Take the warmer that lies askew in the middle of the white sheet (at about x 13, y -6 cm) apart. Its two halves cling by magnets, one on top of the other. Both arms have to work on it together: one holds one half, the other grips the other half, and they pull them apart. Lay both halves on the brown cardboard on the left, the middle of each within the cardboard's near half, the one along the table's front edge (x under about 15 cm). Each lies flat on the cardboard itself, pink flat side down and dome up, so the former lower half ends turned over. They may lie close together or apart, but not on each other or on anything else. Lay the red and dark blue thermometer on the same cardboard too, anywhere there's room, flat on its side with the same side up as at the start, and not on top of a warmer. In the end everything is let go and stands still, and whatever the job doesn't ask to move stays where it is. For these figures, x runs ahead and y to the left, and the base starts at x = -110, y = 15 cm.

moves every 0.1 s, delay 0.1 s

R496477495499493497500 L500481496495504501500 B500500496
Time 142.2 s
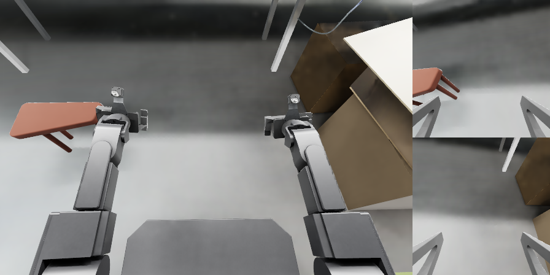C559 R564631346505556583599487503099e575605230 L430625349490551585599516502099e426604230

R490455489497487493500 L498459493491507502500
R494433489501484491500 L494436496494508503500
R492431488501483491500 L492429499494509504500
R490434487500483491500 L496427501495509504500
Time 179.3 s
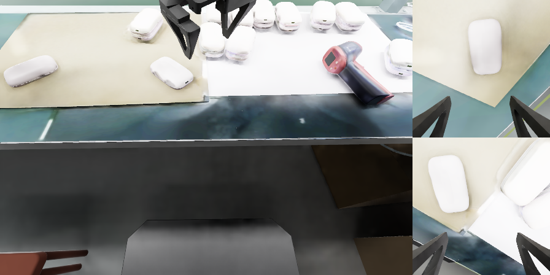C561 R504551325495599509576498565087e577480303 L396550320510599505557499418072e374494245

R539494489503504503500e546506487 L462488494506497494500
R537495490504504505500 L462487494506497494500
R537499488503503504500 L463486496507496495500
R538498489503504503500 L464486495507496494500
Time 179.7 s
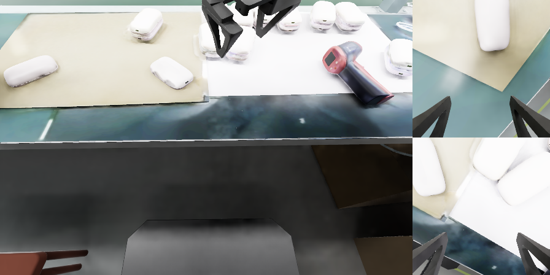C561 R518549323492598515580497560088e592481298 L383549316516598508556498417072e372497240

R538498491504505503500 L476487498506497496500
R538497491505504503500 L485489502504496499500
R539498490504504503500 L494490502503498499500
R540497491504505502500e541511472 L497490502503499499500
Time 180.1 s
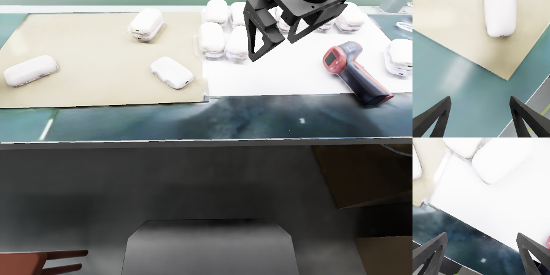C561 R532550321488597521584498555088e607484291 L377548315520597511557498418072e371497238

R540495492505505502500e540512469 L497490503503499500500
R537498490504504504500 L496491502503499500500
R537499490504504504500 L497493502503499499500
R538499490504505503500 L498496501
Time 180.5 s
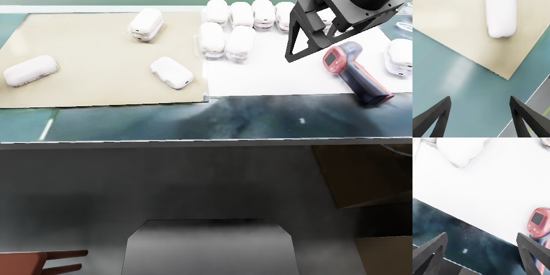C561 R547549320487595528587498549088e621487280 L376547315520597513558499418072e371497238

R538498490504506503500 L498498500
R538499490504505503500
R538496492505505503500
R538497492505506503500
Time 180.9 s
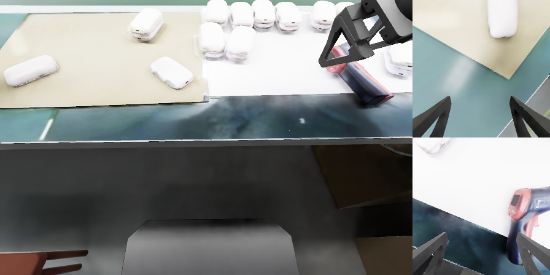C561 R561550318485593533590499543088e633492267 L376546316520597514558500419072e371497237

R523497494504504502500
R520500495503503502500e513513476
R519501496503502501500e512514477
R523505495501504502500
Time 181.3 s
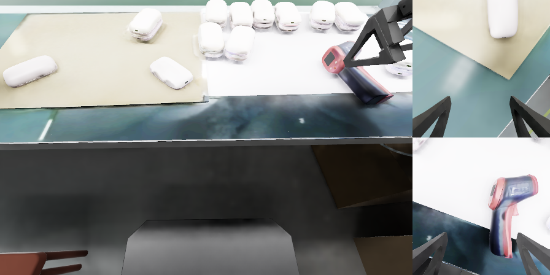C561 R571550318485591538592498539088e640496257 L376546315520597514558500419072e371497237

R515503496501503502500
R511503499
R510506501
R512508501
